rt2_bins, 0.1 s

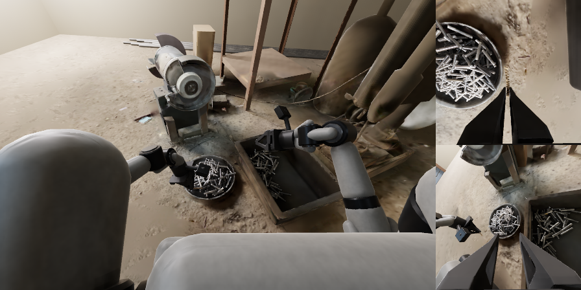R 515 -98 296, 51 58 -63, 39 -81 -43, 38. L 433 167 130, -16 -28 -95, -97 22 10, 6. Base. Camera 65 59 748, 69 0 -72, 0 -100 0

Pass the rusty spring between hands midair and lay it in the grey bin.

0 126 135 128 135 128 132 147 129 127 134 124 134 139 250 128 128 128
